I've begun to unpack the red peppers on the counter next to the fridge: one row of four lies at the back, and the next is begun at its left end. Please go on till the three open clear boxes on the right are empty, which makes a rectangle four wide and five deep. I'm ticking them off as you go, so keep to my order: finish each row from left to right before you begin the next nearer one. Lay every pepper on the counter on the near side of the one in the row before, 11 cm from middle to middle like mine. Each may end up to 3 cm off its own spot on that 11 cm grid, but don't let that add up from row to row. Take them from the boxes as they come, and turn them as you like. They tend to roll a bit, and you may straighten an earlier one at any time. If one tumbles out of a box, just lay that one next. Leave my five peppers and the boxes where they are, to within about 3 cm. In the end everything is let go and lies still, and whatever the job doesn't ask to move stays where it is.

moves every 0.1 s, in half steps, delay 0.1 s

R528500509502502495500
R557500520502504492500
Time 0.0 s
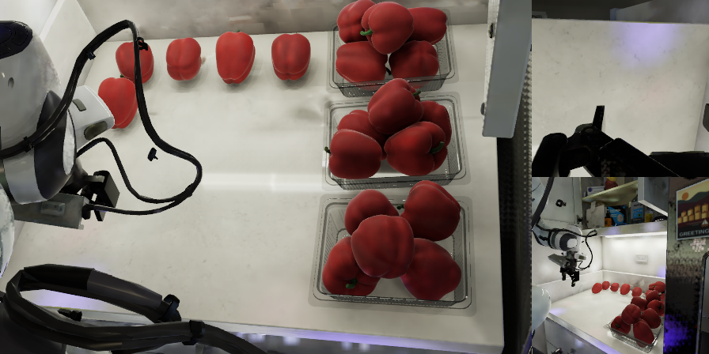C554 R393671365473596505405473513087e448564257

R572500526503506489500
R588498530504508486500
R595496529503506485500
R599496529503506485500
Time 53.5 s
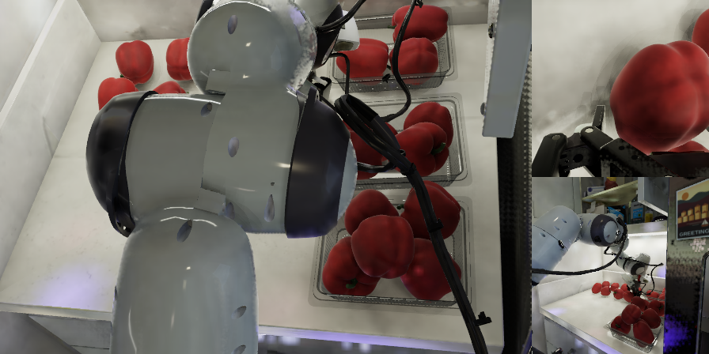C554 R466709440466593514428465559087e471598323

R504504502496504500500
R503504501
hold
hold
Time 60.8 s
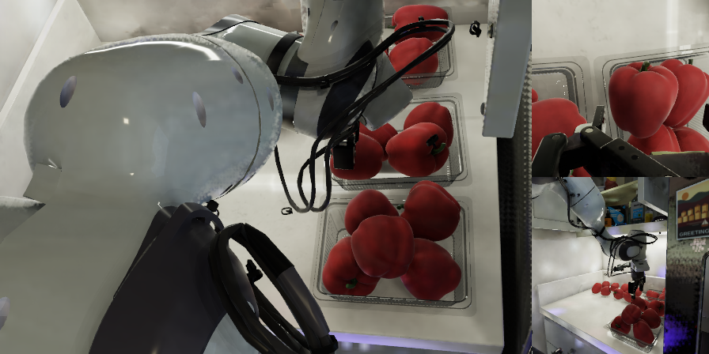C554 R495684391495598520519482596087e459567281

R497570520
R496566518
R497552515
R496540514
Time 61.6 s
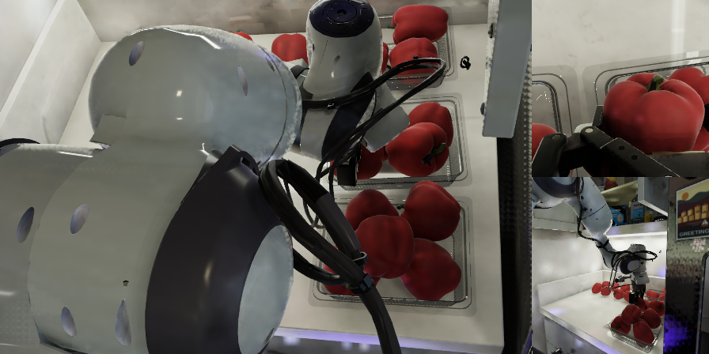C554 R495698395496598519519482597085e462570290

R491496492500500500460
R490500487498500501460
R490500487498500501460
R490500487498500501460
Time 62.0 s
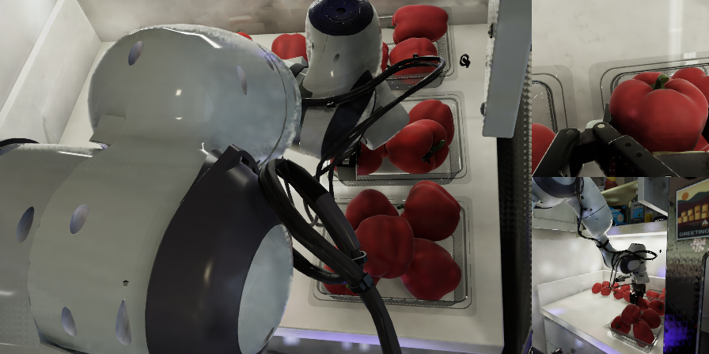C554 R495697395496598519519482596073e462570290

R490500487498500501460
R490500487
R490500487
R491500489
R491500489
R491476484
R492454482
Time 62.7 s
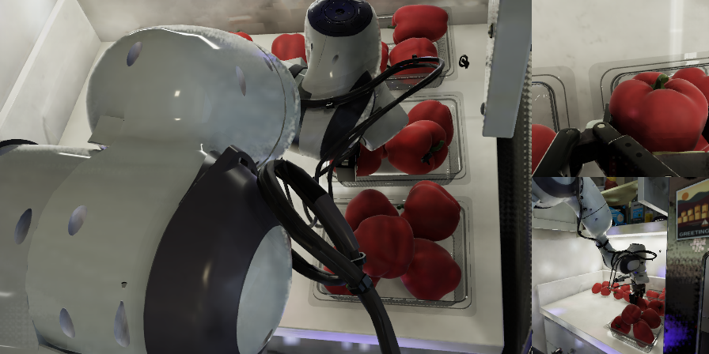C554 R495697394496598519519482597073e462569289

R481418490
R473386501502498499490
R478402506
R490430506
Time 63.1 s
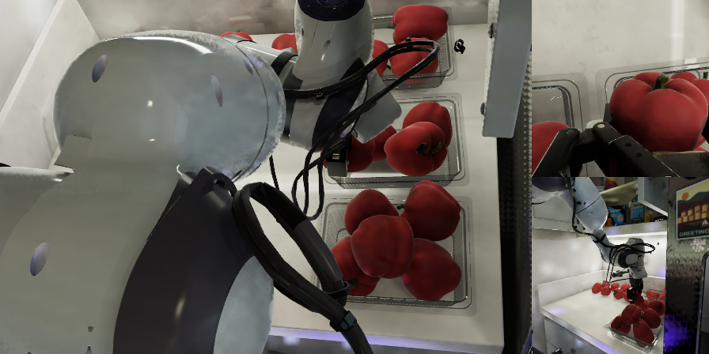C554 R490687393494598519519483597073e460567283

R503464505
R512488505
R512498505
R510498506
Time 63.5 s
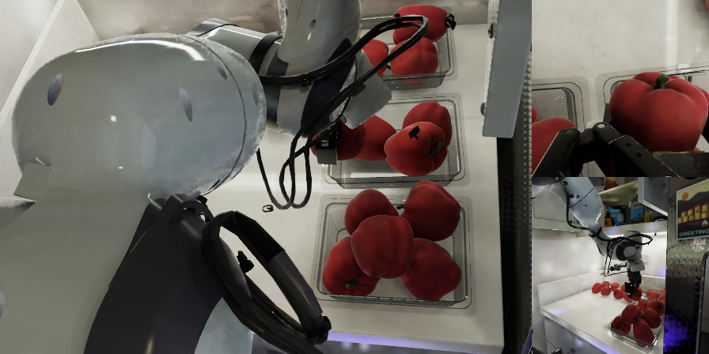C554 R489682393495598519518482597073e458566279

R508498507
R508498507
R507500508
R506502506
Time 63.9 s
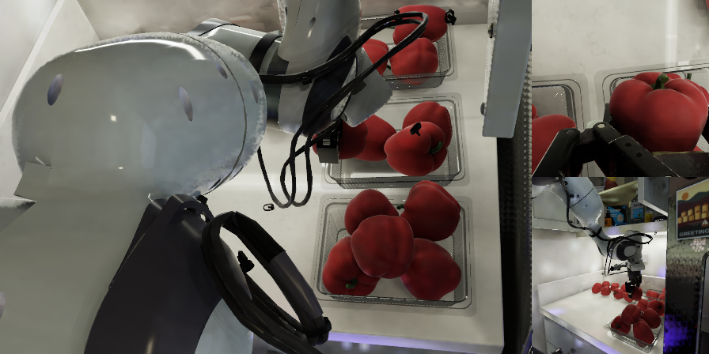C554 R490682393496598519518482597073e458566280

R503504505
R502504503
hold
hold
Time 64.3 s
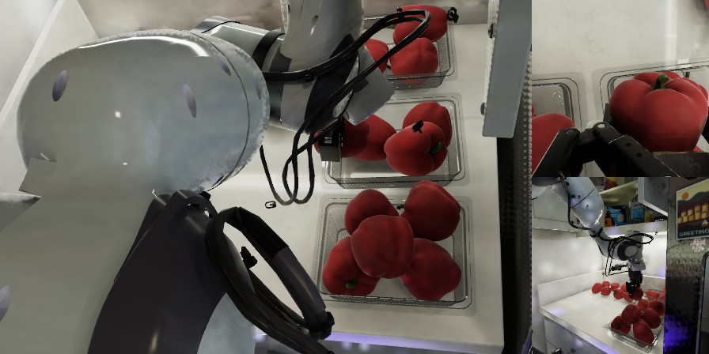C554 R491682394496598519518482597073e458566280

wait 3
R471500510500496500490
R443504521498490501490
R430504526498488501490
R412506531499486503490
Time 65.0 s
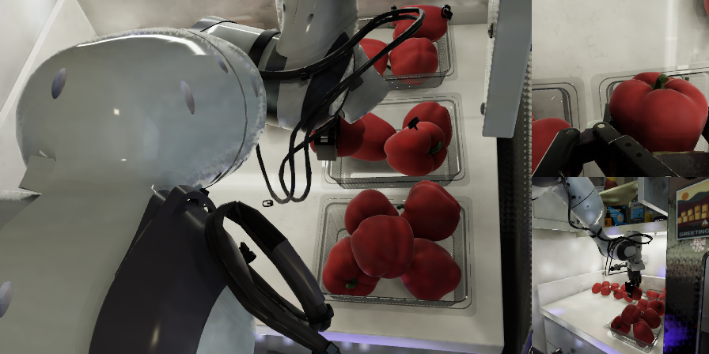C554 R486683395495598518515483597073e458567281

R408510532499486503490
R403510532499486503490
R429508524501492502490
R427508525502492503490
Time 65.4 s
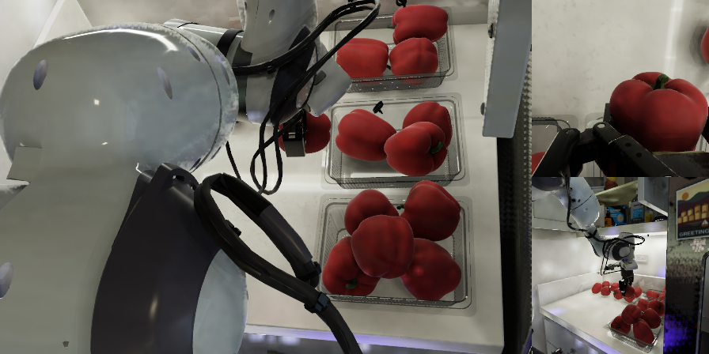C554 R473684399493598517507483598073e456567283

R423508527502490503490
R410510532502488503490
R428508527502490503490
R423510530502490503490
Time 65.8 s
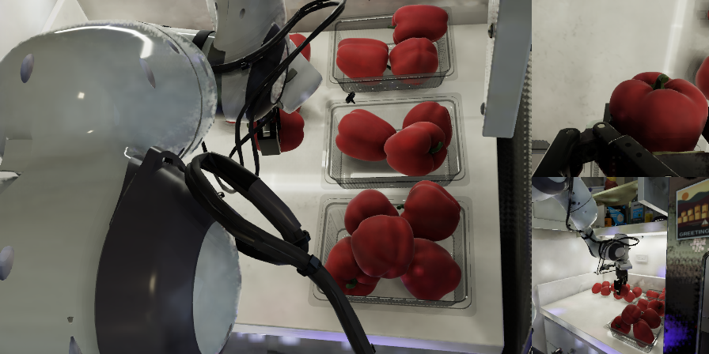C554 R463685402491598516501484599073e455568286

R421510531503490505490
R410510535503488505490
R426508528503492505490
R423508530503492505490
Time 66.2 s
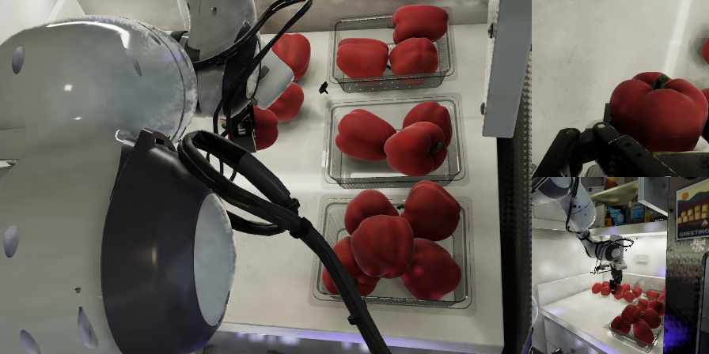C554 R452686405489598516495484599073e454569289

R418508530503490505490
R406510533503488505490
R423508527503492505490
R419510527501492506490
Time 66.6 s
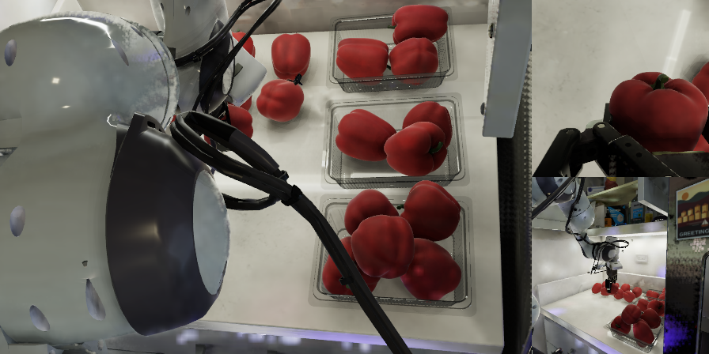C554 R441687408487598515489484598073e453570292

R417510528501490506490
R405510531501488506490
R423508526501492506490
R420508525500490504490
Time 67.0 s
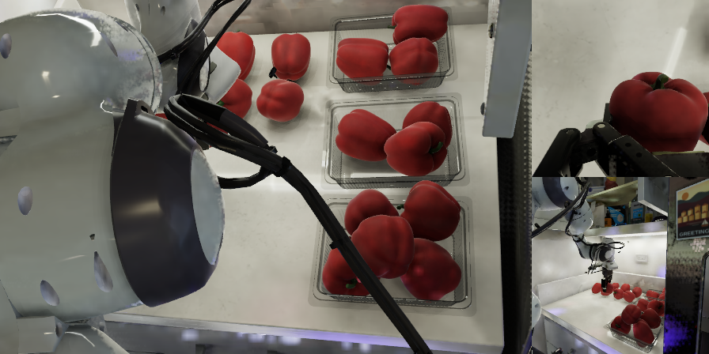C554 R430688411484598514483483597073e451572296

R415508525500490504490
R405508526500488504490
R424508520500490504490
R422510521500490504490
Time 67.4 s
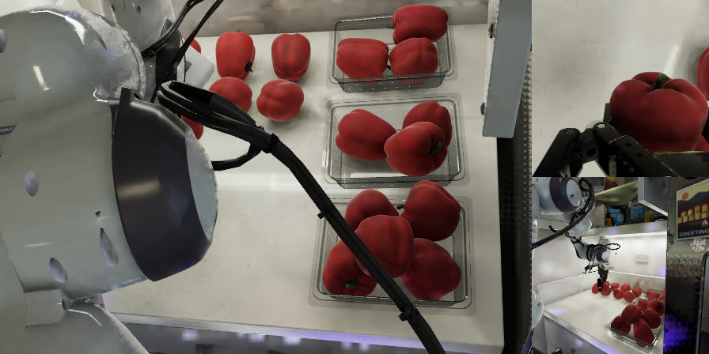C554 R419689414482597514478482596073e449574300

R421510522499490503490
R408510524499486503490
R426508519501490502490
R421512522499492503490
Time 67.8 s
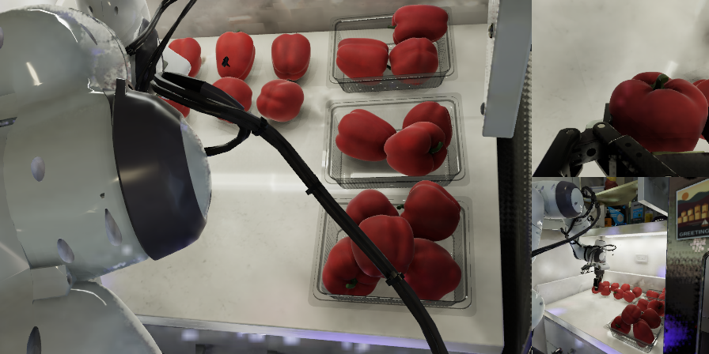C554 R408690417480597512472482594073e447576304

R418514521499492503490
R406518525499490503490
R424514520499494503490
R422522521
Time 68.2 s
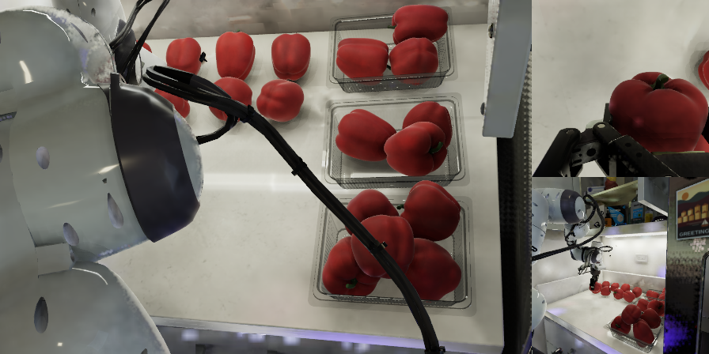C554 R398692419478597511467482593073e445580309

R421528522
R414532523
R430526519
R439534518
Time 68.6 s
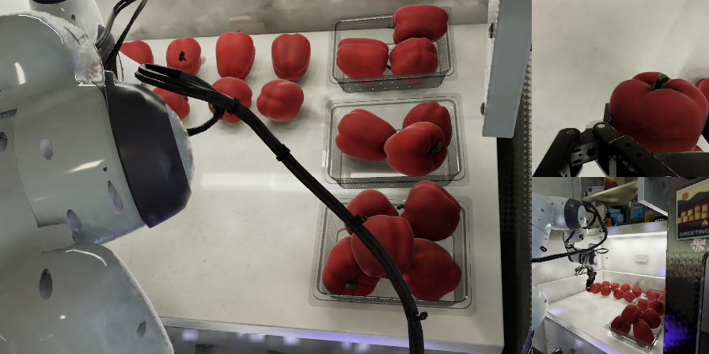C554 R387696421478597510467483593073e442584313

R453536518
R458536519
R464532518
R471530519
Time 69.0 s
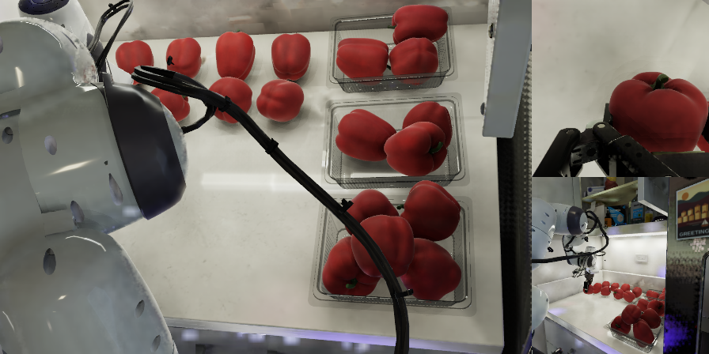C554 R382701422478597509467484593073e439587317

R478526515
R483524514507502501490
R485520513507502501490
R485516511
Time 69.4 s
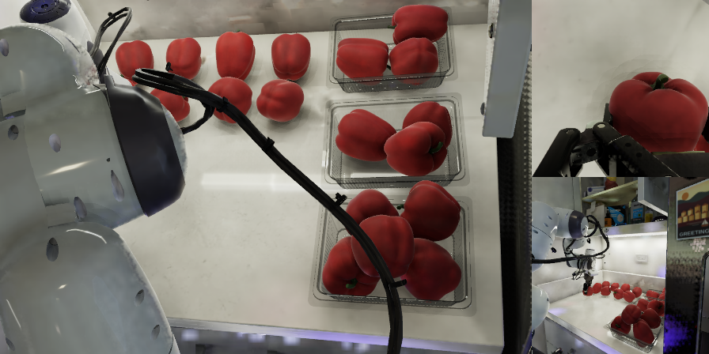C554 R380705423478597509467483593073e438590319

R487514510
R489516509
R491516508
R491512508504502500515
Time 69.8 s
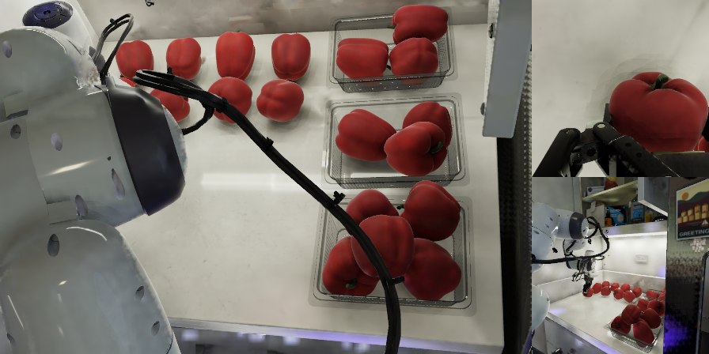C554 R380707423478597510467483593073e438591320

R491510508504502500515
R491510508504502500515
R491508508504502500508
R491504508
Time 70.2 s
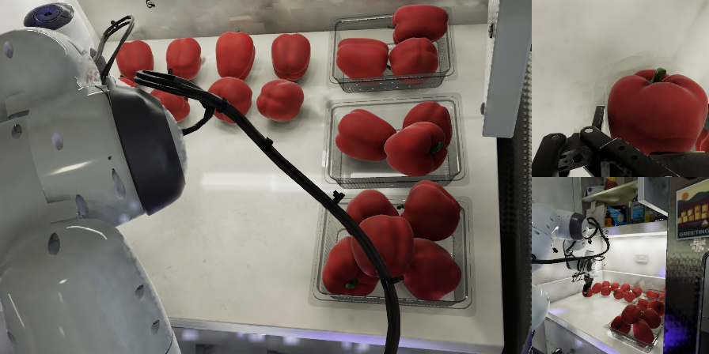C554 R380708424478597510467483593087e437591320

R490502506
R493500504
hold
hold
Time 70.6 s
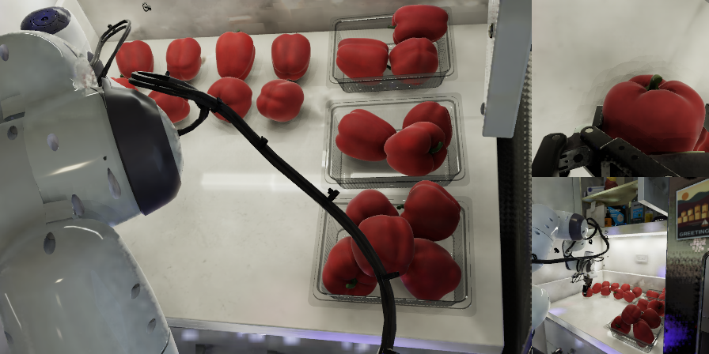C554 R378708424478597512467482593087e437592320

hold
hold
hold
hold
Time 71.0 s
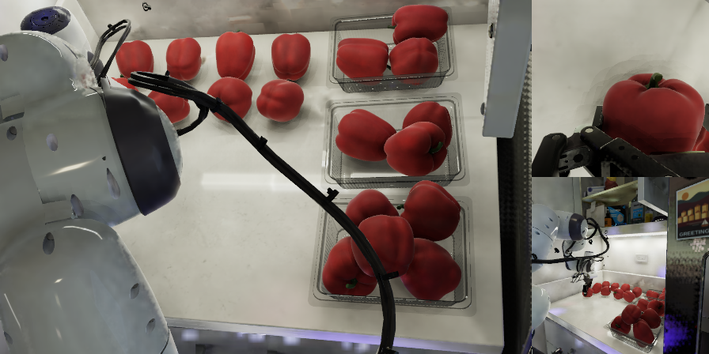C554 R379708424478597512467481593087e437592320

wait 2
R505478497
R511456499
R525422488499498498500
R543394474
R562394456497488495500
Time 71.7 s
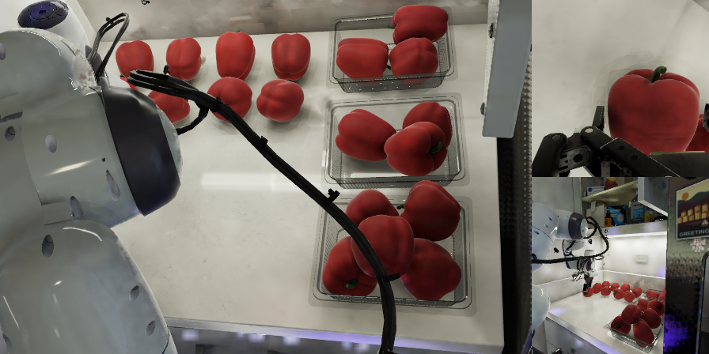C554 R380702426478597513468480593087e438589318

R578408440496480493500
R587430426494472494500
R568456429494476497500
R565470424495474498500
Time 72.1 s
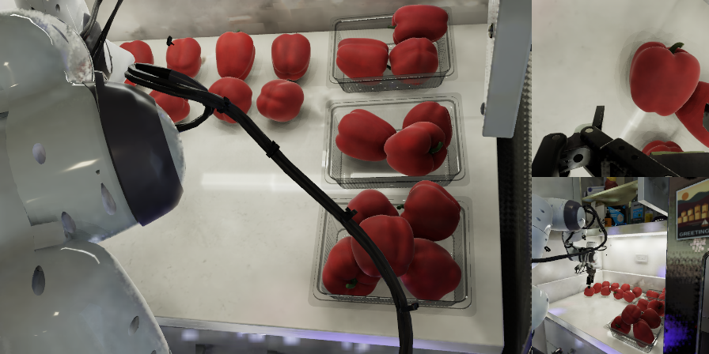C554 R391690423482598512460481590087e441582311

R565478420495472498500
R573480415494468497500
R561482424495474498500
R562478423495474498500
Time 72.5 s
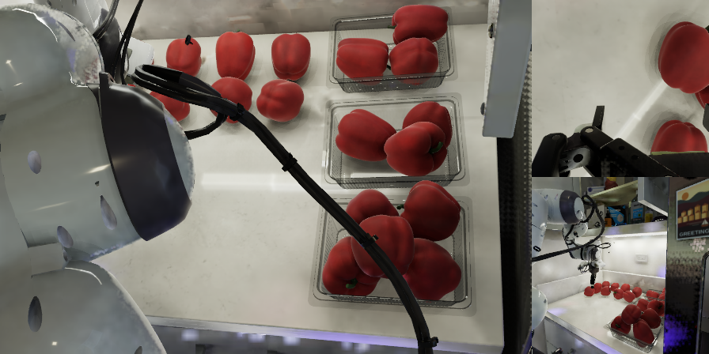C554 R402688417484598509449483584087e445578306

R565478420495472498500
R573478415495468498500
R559480425496474500500
R562480423496474500500
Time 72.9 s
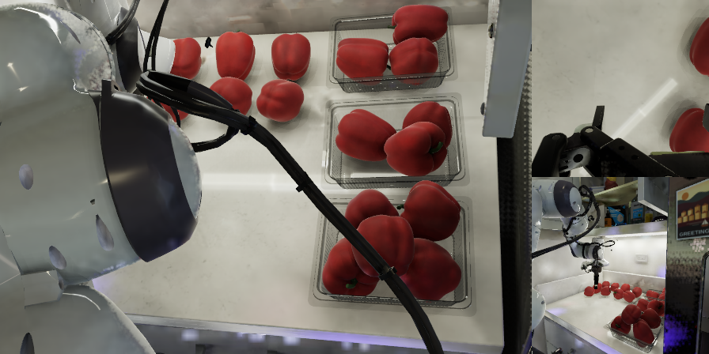C554 R412687411485599507439486578087e447574300

R566480421496472500500
R573480417495468498500
R558482428496474500500
R562480426496474500500
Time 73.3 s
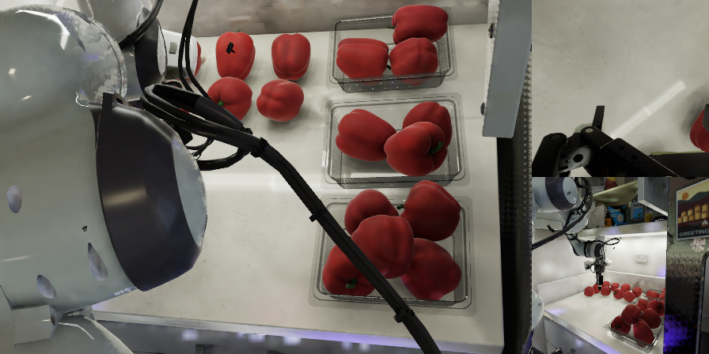C554 R422685405487599504430488571087e449571295

R565482424496472500500
R574480419496470498500
R559482430497476499500
R563482428497474499500
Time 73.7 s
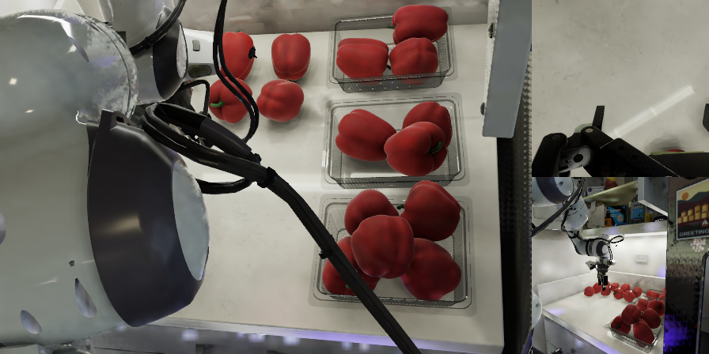C554 R432683399489599502422490562087e450569289

R566482426497472499500
R575482421496468498500
R560484431497474499500
R562482431497474499500
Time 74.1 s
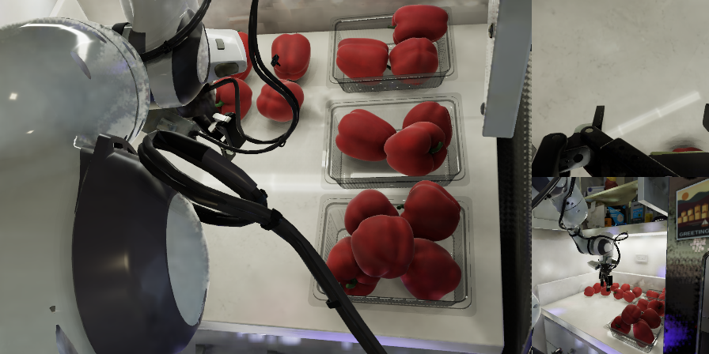C554 R443682393491600501416492553087e451567283

R564482427496472498500
R575482421496468498500
R562486431498474497500
R564484431498474497500
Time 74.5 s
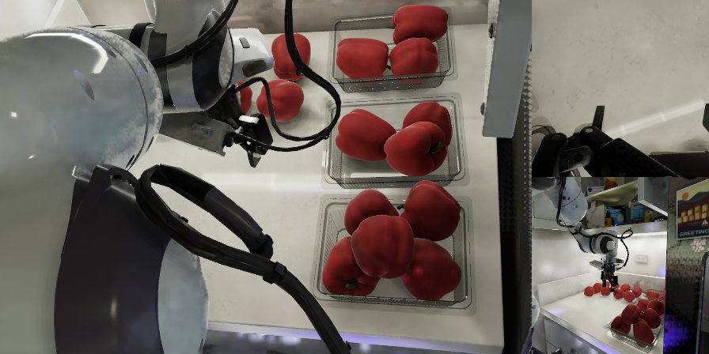C554 R453680387492600499410494543087e452566278

R567484428497470495500
R576484423497468495500
R560486431497474495500
R561486429498472497500
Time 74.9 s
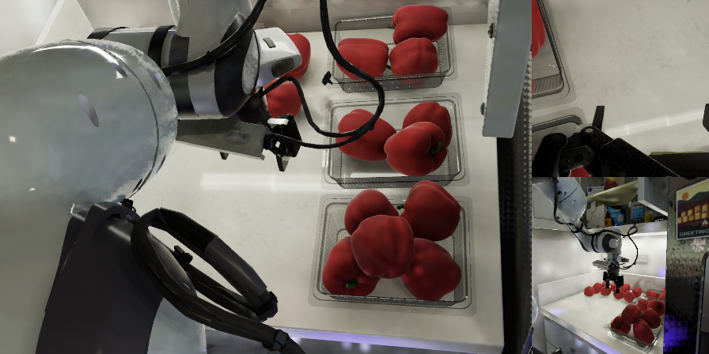C554 R463679381496600498406496533087e452565273

R562486426497470495500
R572484420497468495500
R557486431498474497500
R558486428498472497500
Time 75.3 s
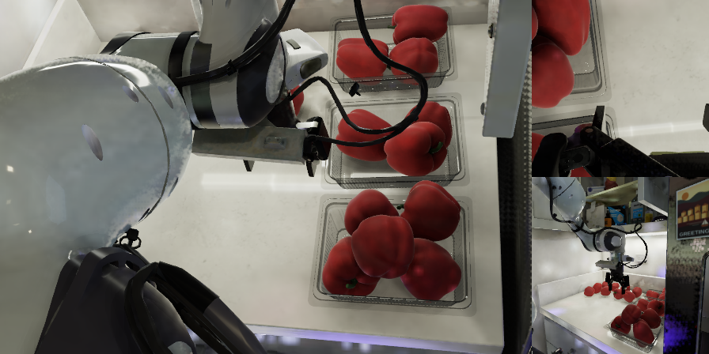C554 R473677374499600497402499522087e452564268

R559486425498470497500
R568486420497468495500
R553488431496474498500
R554488428497476499500
